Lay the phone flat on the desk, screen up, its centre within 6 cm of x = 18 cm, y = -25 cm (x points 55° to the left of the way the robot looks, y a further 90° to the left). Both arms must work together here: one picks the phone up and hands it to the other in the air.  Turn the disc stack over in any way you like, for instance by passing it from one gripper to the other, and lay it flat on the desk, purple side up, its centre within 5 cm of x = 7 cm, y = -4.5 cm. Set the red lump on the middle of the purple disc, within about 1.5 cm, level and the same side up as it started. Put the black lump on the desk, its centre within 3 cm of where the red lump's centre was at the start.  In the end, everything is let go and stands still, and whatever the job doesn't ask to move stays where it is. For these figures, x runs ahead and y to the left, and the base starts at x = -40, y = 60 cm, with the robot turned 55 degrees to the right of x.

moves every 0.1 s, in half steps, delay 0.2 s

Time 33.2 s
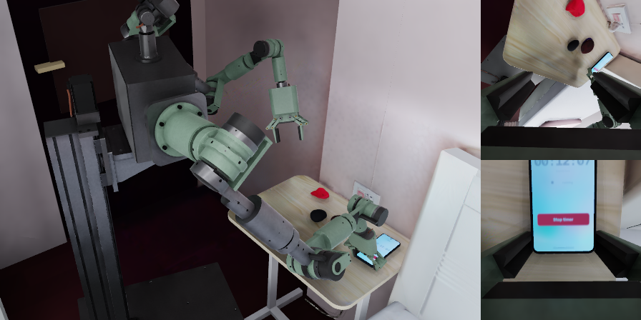C534 R606823568527593524567499426074e538737486 L544753645515590458594474477075e474725702 E500550

R501504498
hold
R500504500
R500506500
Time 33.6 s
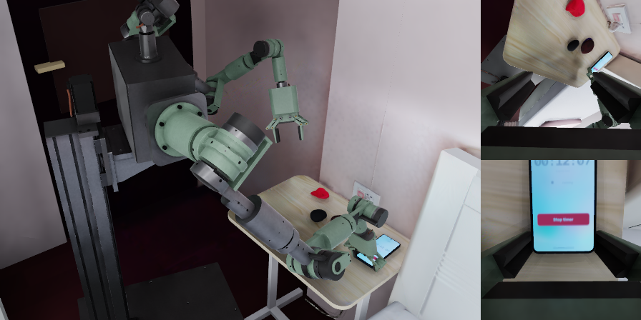C534 R606824568527593524567499426074e538737486 L544753645515590458594474477075e474725702 E500550

R500506500
R500506500
R500504500
R500500500
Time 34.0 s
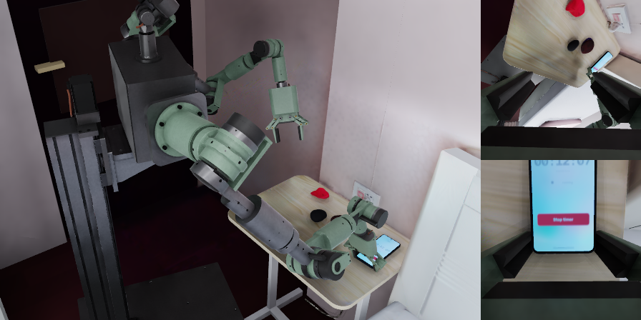C534 R606824568527593524567499426074e537737486 L544753645515590458594474477075e474725702 E500550

hold
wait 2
R500500500500500500514
hold
hold
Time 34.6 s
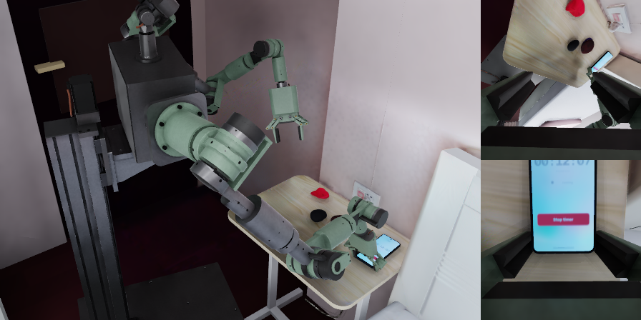C534 R606824568527593524567500426074e537737486 L544753645515590458594474477075e474725702 E500550

hold
hold
R500504500
R500506500
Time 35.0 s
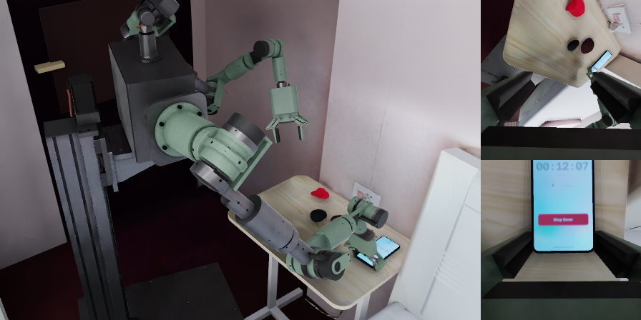C534 R606824568527593524567500426074e537737486 L544753645515590458594474477075e474725702 E500550

R500504500
hold
R498494499
R497486497
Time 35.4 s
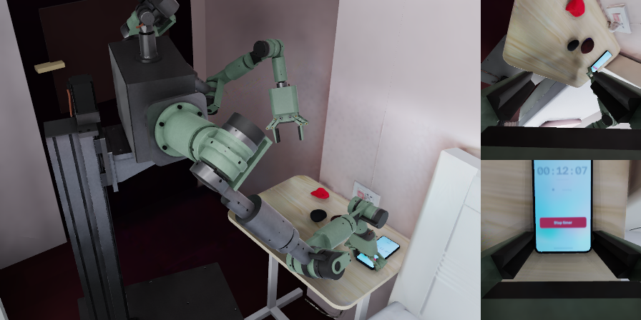C534 R606824569527593525568500426075e538737486 L544753645515590458594474477075e474725702 E500550

R496480494
R494476493
R493458491
R491440490
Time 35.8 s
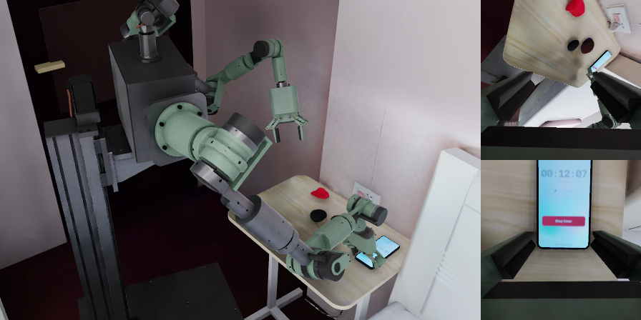C534 R605822569527593525568500427075e537737485 L544753645515590458594474477075e474725702 E500550

R496438494
R498442495
R499468497
R501492498
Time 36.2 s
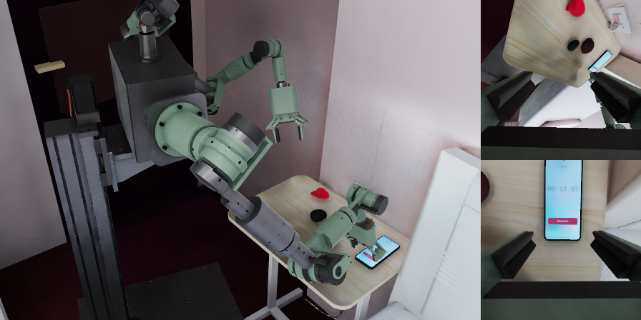C534 R603810567527593524568500427075e538737482 L544753645515590458594474477075e474725702 E500550

hold
hold
R499502504500498500500e502500501
R491506514501490503500e504498506
R481510527501482504500e507496511
